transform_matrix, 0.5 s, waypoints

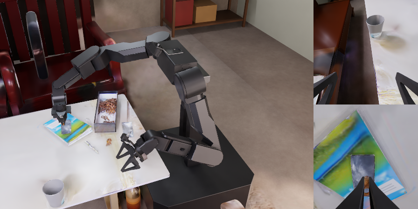R 677 -211 79, 2 2 -100, 99 -10 2, 7. L 465 299 183, 85 7 -53, -1 -99 -15, 99. Base. Camera 652 1352 1214, -26 -78 -56, -95 32 0
right matrix: 0.100 0.995 0.020 0.677 0.995 -0.101 0.020 -0.211 0.022 0.018 -1.000 0.079; gripper: 0.007
left matrix: 0.533 -0.012 0.846 0.465 -0.134 -0.988 0.070 0.299 0.835 -0.151 -0.529 0.183; gripper: 0.099
base: 0.000 0.000 0.000

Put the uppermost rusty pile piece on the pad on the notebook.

right matrix: 0.107 0.994 0.018 0.678 0.994 -0.107 0.024 -0.211 0.026 0.015 -1.000 0.061; gripper: 0.001
left matrix: 0.532 -0.013 0.847 0.465 -0.134 -0.989 0.069 0.299 0.836 -0.151 -0.528 0.183
base: 0.000 0.000 -0.001
